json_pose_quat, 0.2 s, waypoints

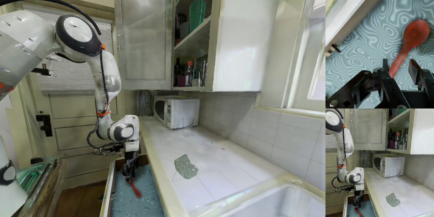R 415 30 -135, -12 -19 -97, 85 49 -20, 36. Camera 289 -475 353, 54 82 -19, 83 -55 1
{"arm": {"position": [0.415, 0.030, -0.135], "rotation": [0.003, -0.491, -0.864, 0.112], "gripper": 0.036}}

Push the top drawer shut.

{"arm": {"position": [0.376, 0.047, -0.058], "rotation": [0.036, -0.295, -0.945, 0.138]}}
